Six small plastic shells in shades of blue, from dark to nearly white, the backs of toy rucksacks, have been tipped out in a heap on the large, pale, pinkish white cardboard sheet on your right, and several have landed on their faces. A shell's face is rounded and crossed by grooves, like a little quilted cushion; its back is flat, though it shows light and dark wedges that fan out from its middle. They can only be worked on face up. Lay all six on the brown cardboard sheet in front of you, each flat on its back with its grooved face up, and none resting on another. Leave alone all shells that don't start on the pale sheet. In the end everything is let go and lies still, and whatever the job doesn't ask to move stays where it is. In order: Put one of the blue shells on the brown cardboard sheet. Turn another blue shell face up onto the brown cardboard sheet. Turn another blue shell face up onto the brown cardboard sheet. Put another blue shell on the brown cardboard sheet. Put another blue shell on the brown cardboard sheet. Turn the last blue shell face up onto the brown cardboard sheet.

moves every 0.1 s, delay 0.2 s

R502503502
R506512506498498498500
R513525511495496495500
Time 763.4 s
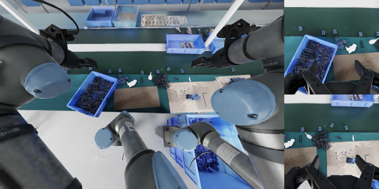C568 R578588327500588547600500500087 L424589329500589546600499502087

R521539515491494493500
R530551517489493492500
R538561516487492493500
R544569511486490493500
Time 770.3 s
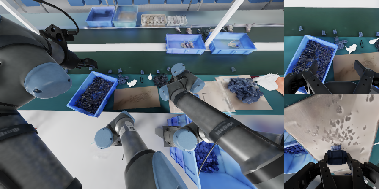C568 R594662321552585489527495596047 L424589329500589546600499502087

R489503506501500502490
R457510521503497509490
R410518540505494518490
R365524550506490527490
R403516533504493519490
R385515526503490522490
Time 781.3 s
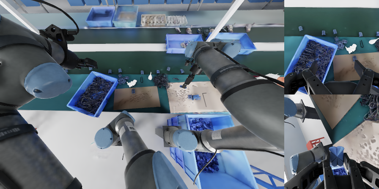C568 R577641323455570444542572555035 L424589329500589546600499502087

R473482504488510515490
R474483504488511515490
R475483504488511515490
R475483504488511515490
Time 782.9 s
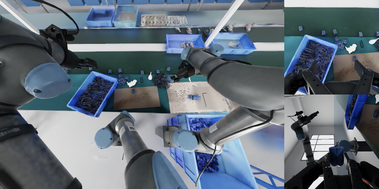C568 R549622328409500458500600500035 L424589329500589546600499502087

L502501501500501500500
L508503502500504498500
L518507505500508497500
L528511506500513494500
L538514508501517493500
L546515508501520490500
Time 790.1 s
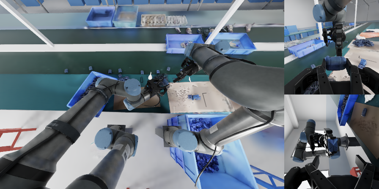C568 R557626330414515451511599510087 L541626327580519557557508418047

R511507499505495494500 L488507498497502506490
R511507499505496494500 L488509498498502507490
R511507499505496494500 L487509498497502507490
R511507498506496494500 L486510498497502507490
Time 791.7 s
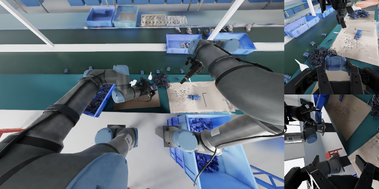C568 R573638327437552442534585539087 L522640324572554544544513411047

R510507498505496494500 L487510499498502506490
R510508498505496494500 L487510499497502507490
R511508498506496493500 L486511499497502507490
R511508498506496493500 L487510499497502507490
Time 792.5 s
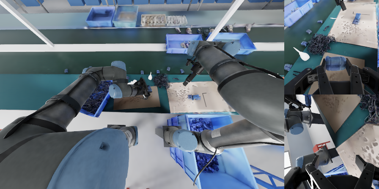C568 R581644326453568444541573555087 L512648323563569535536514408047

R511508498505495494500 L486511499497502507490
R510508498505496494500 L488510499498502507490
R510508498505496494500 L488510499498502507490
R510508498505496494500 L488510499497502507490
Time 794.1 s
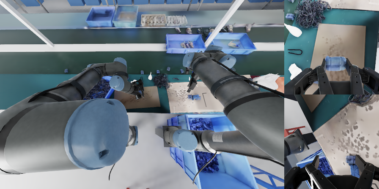C568 R596656323488589457544544579087 L494663321538591519522511403047

R510508498505496494500 L489510499497502506490
R510508499505496494500 L489510498497502506490
R509508498505496494500 L489511499497502507490
R510508498506495494500 L488512498497502507490
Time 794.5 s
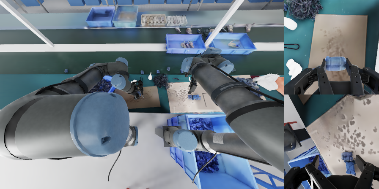C568 R600660322498593463542534584087 L490667320530594514519509402047

R510508498506495494500 L488512499497502507490
R510507499505496494500 L489510498497502506490
R509507499505497494500 L489511499497502507490
R509507499505496494500 L490510499497502506490
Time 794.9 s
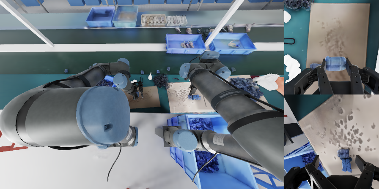C568 R603663321506595469539526588087 L486671320523597510516507401047

R508507499505496495500 L490511499498502506490
R508507499504497495500 L492509499498502505490
R507506499504497496500 L492509499498502505490
R506505499504498496500 L493508499498502504490
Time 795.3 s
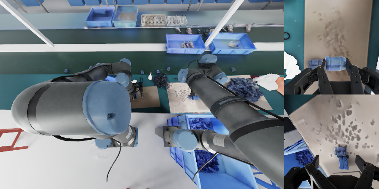C568 R606665320514596474537519591087 L482675319515599507513505401047

R505504500503498497500 L494506499498501504490
R504504500503498497500 L496505500499501503490
R504504500503498497500 L497506500499501503490
R504504499503498497500 L497506499499501503490
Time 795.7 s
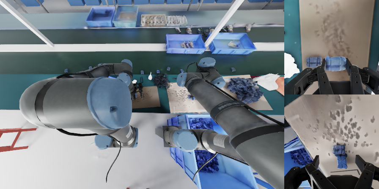C568 R608667320519596478535514593087 L480677319510599505511503401047

R503503500502499497500 L497506499498501503490
R503503500502499498500 L497505500
R502502500502499498500 L497504500499500502490
R503502500502499498500 L498504499499500502490
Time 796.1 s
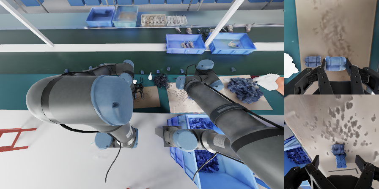C568 R609669319522596481533511594087 L479679319507600503510502400047

R502502500 L498504499499500502490
R502502501502499499500 L498504500499501502490
R502502500 L498503500
R502501500502499498500 L499503500
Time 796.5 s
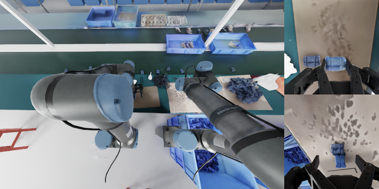C568 R610670319524596483532509594087 L478681319505600502509501400047

R502501500 L499502500500500501490
R501501501 L499503499
R501502501501500499500 L498503499499500502490
R502502500501499499500 L498503500
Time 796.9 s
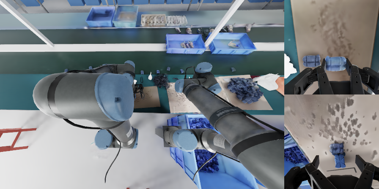C568 R611670319526595485531507595087 L477682319503600502509501400047

R502502500502499499500 L499503500499501502490
R502501500 L499502500
R502501500502500499500 L499502500
R502501500 L498502500499500501490
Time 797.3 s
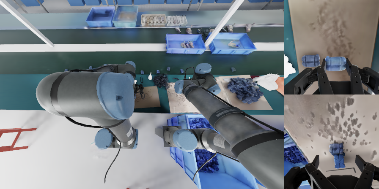C568 R611671319527595486530505595087 L477683319501600501508501400047

R502501500501499498500 L498503499
L499502499
hold
hold
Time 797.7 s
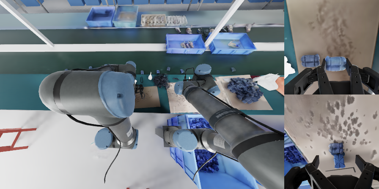C568 R612672319529595487529504596087 L476683319500600500508500400047

hold
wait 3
R506501499501498499465 L500501500
R512501499501496498465 L500502500
R516501498501494498465 L500503500
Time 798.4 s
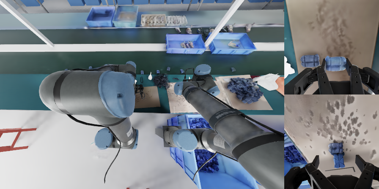C568 R613672319530595489527503596079 L477684319500600500508500400047

R516501498500494498481 L500503500
R515502498500495498500 L500503500
R514505499500495498500 L500503501500500501490
R513508499500494498500 L500503501
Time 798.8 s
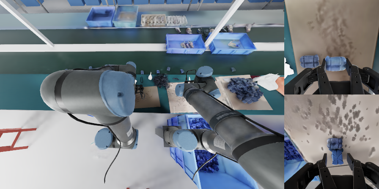C568 R618672318532594491521502598052 L477684319500600500508500400047

R513510498500493497500 L500502501
R513510498501493497500 L500502501
R511509498501495498500
R508511499 L500503501
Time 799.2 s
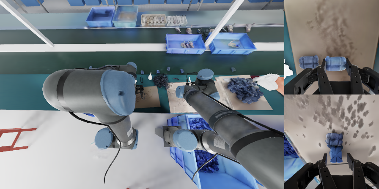C568 R623675318536593495514501599052 L477685319499600500508500400047

R506513499 L500504501
R505512499 L500503500
R504508499 L500503500500500501490
R503506500 L500503500
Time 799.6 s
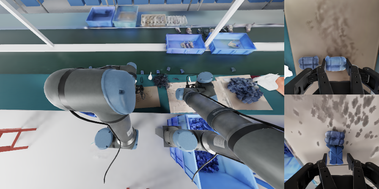C568 R625679318537593496511500599052 L477687319499600500508500400047

R502506499 L500503501
R502506499 L500502502
R502505499 L500502501500500501490
R502504500 L500502501
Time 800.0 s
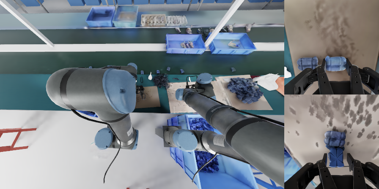C568 R626681318537593496511500599052 L477688319499600500508500400047

R501502500499500500460 L500501501500500501514
R501501499499500500460 L500501502500500500512
R501501499499500500460 L500500502500500500512
R501501500500500500464 L500500501501500500507
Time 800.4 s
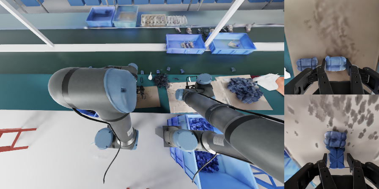C568 R627682318537593495512500599035 L477688319498600499508499400056

R500501500500500500464
R500500500500500500464
R499491499 L500490501
R497482500 L500481500
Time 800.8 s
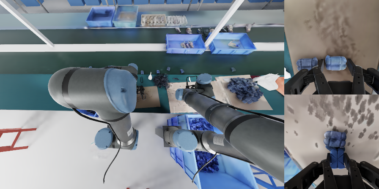C568 R627682318537593495512500599035 L477688319498600500508500400059

R486472503496504505490 L510470501503498494510
R476468504491509510490 L520467502505496488510
R467468505488512513490 L529466502507495484510
R465471504488512513490 L531469501507495484500
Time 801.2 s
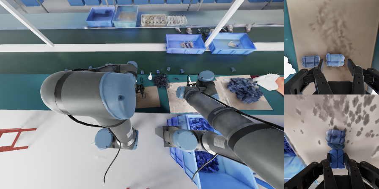C568 R622674318531594488516507598035 L480679319504600503510502401070

R463474505488512513490 L533471501507494483500
R463474505487512514490 L533472502507494483500
R464476505487512514490 L532473502507494483500
R465477504487512514490 L531473502507495484500
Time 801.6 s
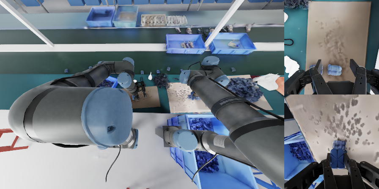C568 R609663319511595470528526592035 L492668320525596512518508402070

R466478504488512513490 L530474502507494484500
R466478505488512513490 L530475502507494484500
R467478505488512513490 L530476502507494483500
R467479505487512513490 L530476502507495483500
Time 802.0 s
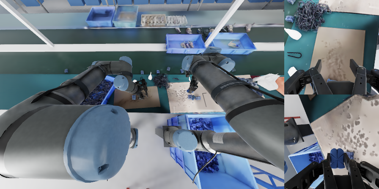C568 R596655321490588455535546582035 L504658321543587523527512405070

R468479504487512513490 L529476502507495483500
R468480504487512514490 L528477502507494484500
R469480504487513514490 L528478501507494484500
R470481505487512514490 L527478500507495484500
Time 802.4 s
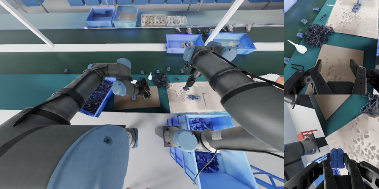C568 R584647322467576444537565567035 L514650322559574534537513408070

R471481505488512513490 L526479500507495483500
R471482505488512513490 L526479501507495483500
R472482505488512513490 L526480501507494483500
R473483505487512514490 L525480501507495484500
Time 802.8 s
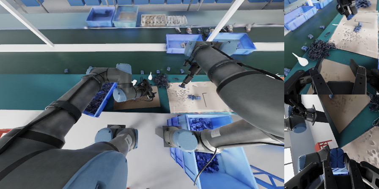C568 R573640324446559440533580549035 L524642322570556544546512412070

R474483505487512514490 L523481500507495484500
R475484505487512513490 L523481500507495484500
R475484505488512513490 L522482500507494483500
R476485505488512513490 L521482500507494483500
